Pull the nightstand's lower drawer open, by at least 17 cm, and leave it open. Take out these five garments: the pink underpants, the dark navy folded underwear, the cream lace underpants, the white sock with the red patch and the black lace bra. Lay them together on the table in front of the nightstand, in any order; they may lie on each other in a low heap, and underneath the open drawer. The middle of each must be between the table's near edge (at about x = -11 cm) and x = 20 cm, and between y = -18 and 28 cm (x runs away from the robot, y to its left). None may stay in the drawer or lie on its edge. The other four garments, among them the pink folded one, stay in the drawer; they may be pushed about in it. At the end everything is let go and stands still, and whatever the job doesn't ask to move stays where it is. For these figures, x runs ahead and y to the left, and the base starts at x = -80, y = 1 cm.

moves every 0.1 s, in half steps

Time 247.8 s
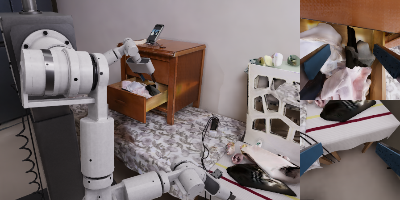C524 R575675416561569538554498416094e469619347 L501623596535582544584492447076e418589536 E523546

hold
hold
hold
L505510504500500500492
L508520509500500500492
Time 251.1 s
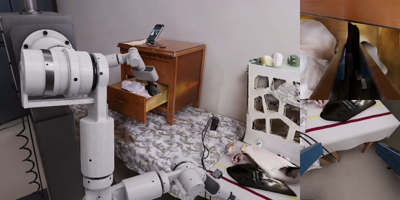C524 R575675416561569538554498416094e469619347 L507636602536583543584492447017e415586551 E523546

L494472495
L497482495
L494486492e493500514
L489482488e490502517
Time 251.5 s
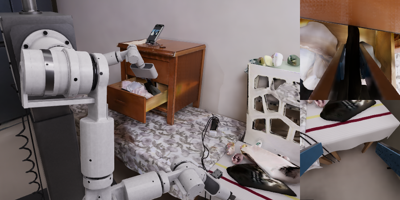C524 R575675416561569538554498416094e469619347 L506632600536583543584491447017e414586552 E523546

L488480486
L492488491
L490490490
L486488483
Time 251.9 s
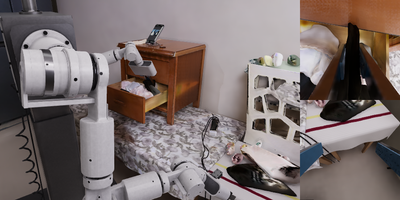C524 R575675416561569538554498416094e469619347 L504627599536582544584491447017e413587553 E523546

L485486481e490506510
L489492488e490502514
L490488492
L492480491
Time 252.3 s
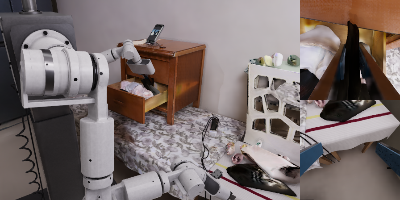C524 R575675416561569538554498416094e469619347 L502623597536582544585491447017e412587554 E523546

L493476490
L494486492
L497484495
L498478497e501486516
